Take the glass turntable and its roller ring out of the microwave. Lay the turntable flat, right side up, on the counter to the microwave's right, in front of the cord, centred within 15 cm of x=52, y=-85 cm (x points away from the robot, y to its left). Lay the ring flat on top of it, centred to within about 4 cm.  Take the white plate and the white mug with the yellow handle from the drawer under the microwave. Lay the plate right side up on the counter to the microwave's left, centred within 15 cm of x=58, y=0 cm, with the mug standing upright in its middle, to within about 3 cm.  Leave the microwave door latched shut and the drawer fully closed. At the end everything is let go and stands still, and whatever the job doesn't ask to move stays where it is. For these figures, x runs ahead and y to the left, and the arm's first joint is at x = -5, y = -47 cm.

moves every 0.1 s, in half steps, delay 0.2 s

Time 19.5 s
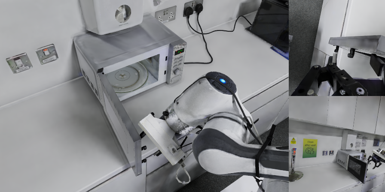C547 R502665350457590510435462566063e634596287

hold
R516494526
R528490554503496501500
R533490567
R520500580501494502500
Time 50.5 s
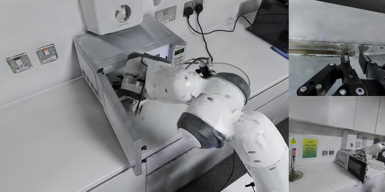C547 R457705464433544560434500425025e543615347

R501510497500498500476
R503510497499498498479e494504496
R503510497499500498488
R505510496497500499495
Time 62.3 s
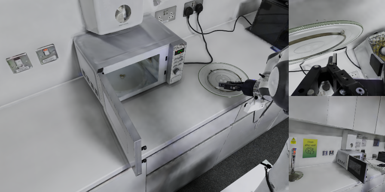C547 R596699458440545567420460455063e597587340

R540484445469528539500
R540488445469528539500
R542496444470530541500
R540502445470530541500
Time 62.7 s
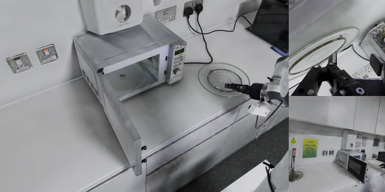C547 R602700452442545568424441474063e601586336

R540510445473530542500
R540516445473530542500
R538524448475530543500
R540532451476530545500
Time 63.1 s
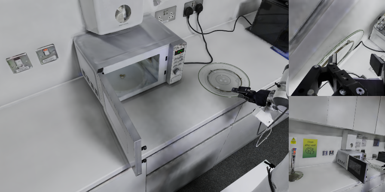C547 R609704446445546570432426496063e603586335

R544546456476532545500
R548558461475534543500
R546568464476534540500
R545574467476532539500
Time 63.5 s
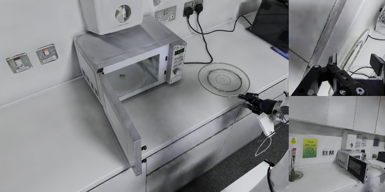C547 R615711438447544572449415514063e603587339

R536558476482524532500
R529560485485522529500
R523556494488520526500
R518554498487518524500e499542568
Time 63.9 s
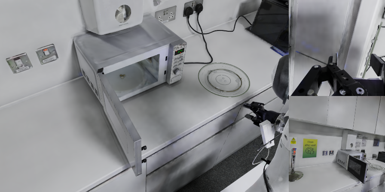C547 R621722433450543575465411528063e601592350

R516542503490514519500e504534552
R508530516494510513500
R503516526497508510500
R498508530499504509500
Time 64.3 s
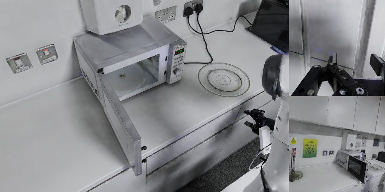C547 R622731431452544576473410535063e600597359

R496504531501504508500
R499502528500504506500
R501502527500504506500
R501502525500504506500
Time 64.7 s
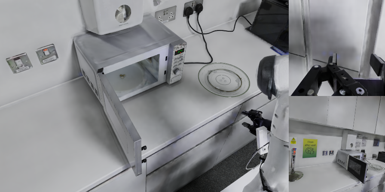C547 R621734434452544576474410535063e599600363

R501500525500504506500
R502496523500504506500
R505492519500504506500
R506488517500504506500
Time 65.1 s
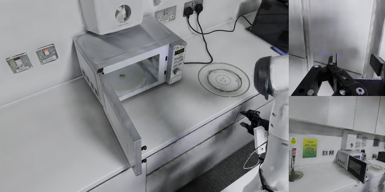C547 R619736435452544576474410536063e598602365

R507486514500504506500
R507484514502504506500
R507484514502504506500
R506486511501504504500
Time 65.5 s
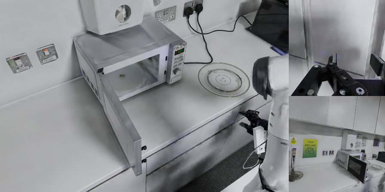C547 R619736436451544576475410536063e598603366

R505490507
R503492503
R502494499
R502494499
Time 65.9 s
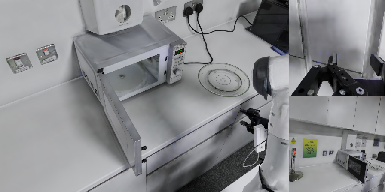C547 R620735437452543577477410536063e598603366

R501494497
R501494497
R499494498
R497496499
R497496497
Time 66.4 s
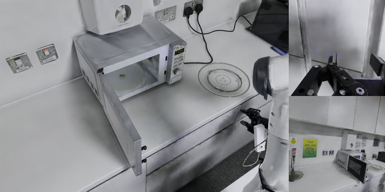C547 R621735437452542577477409536063e598603366

R497498497
R497500497
R496500495
R496500495
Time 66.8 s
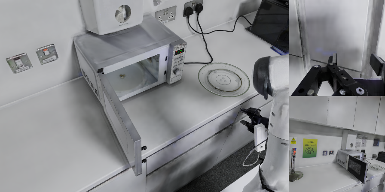C547 R621735438452542577477409536063e598602365

R496500495
R497500497
hold
hold
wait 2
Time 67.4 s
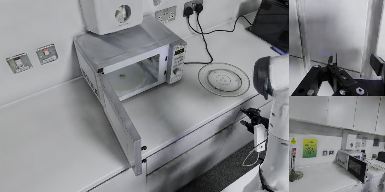C547 R620734437452542577478409536063e598602365

hold
R493510515
R484518531
R476524545
R471532555
R472540559
R474546558
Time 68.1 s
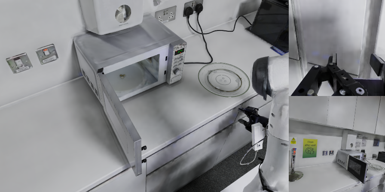C547 R617734441452540578478409534063e597603366

R483542547
R487530541
R495546527494498500500
R504568518490500497500
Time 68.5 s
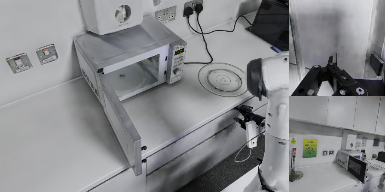C547 R614738445452542577477409535063e595605369

R507564512490500497500
R506556511493500498500
R514548497490500497500
R522546484488502496500
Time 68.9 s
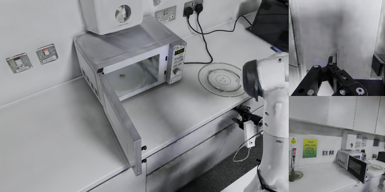C547 R613740446452543576476410536063e594607370

R528546473485502493500
R536546459480502490500
R546542445468502482500
R554540432454502474500
R559534421446502469500
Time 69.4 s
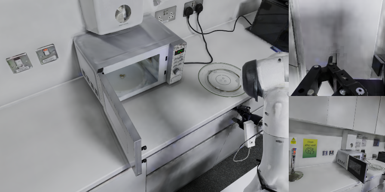C547 R614740445452545575475411538063e593606369

R560530419443504465500e489456447
R561524416445504465500
R561518416445504467500
R566514406448502468500
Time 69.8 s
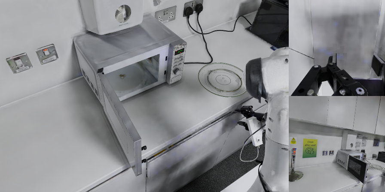C547 R619740438460567562463426556063e591599361

R569510398450502467500
R558510413461502476500
R559510410467504478500
R561508405470502481500
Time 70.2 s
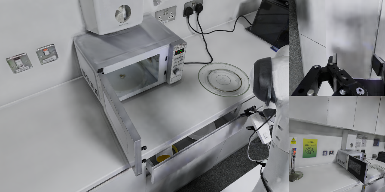C547 R626739428470584545454446571063e592593353

R556508414474502482500
R560508408477502483500
R563508403477502485500
R553508417481500488500
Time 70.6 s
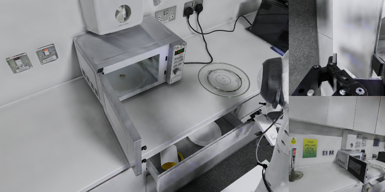C547 R633738418477590536452457576063e594590347

R555506412483500489500
R556506409485500488500
R545506426488500491500
R545506426491502493500
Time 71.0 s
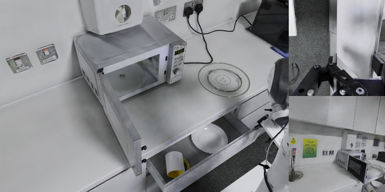C547 R639738408480593530450464579063e597588342

R543506431492500495500
R536506440494500494500
R535506445494500496500
R532508448494500496500
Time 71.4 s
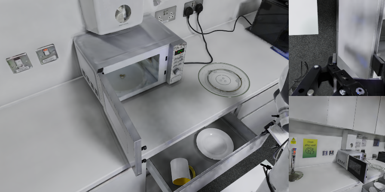C547 R644738400482594528450466580063e601586337

R530508453495498498500
R526508461495498498500
R524508461496498495500
R525508463496496495500e515498488
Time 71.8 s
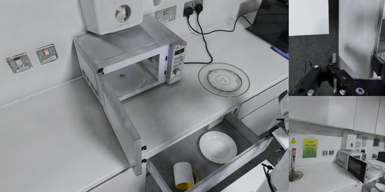C547 R647738396482594528451467581063e604586335

R526508461496496495500
R525508459496496495500
R527508458496496495500
R525506463496496495500
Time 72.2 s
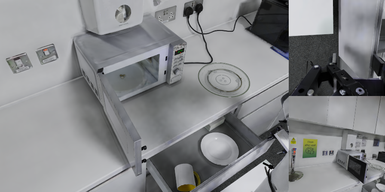C547 R648738394482594528451466581063e606585333

R521506469496496495500
R516506475496496495500
R514508480496496495500
R514508480496496495500
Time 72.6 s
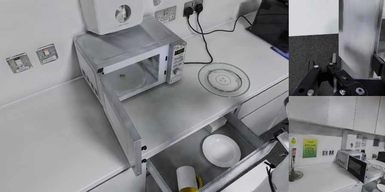C547 R649738391482594528451467581063e607585331

R512508481496496495500
R512506481496496495500
R512506481496496495500
R513508483497496497500
R511508483
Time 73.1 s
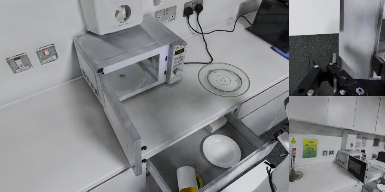C547 R650738391483594528450467580063e607585330

R510508486
R508508487
R509508488
R507508489
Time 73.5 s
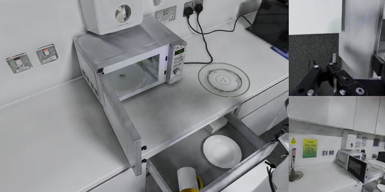C547 R650738391483594528450467580063e609585329

R501476497
R496444508
R473412518496498499500e545492320
R446382534501496504500e524496298
R427376550506494504500e505500315
R415382552506492506500e488504349
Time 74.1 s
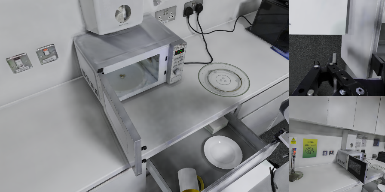C547 R648734389483597519445475580063e611584319

R411404541503490508500
R432440523498492507500
R433454514494490506460
R429458511491488505460
